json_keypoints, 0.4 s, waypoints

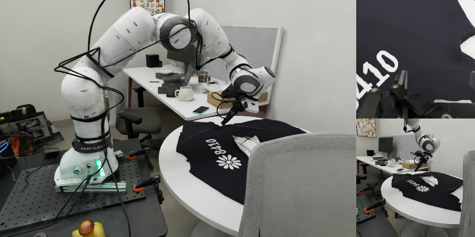R 637 159 99, -28 47 -84, 77 63 10, 88. Camera 79 -732 576, 28 86 -41, 95 -31 0
{"arm": {"points": [669.7, 102.6, 199.5, 595.3, 125.2, 93.4, 678.1, 193.4, 104.7]}}

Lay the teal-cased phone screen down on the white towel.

{"arm": {"points": [624.1, 221.2, 221.1, 592.8, 212.5, 93.6, 636.8, 306.7, 121.9]}}
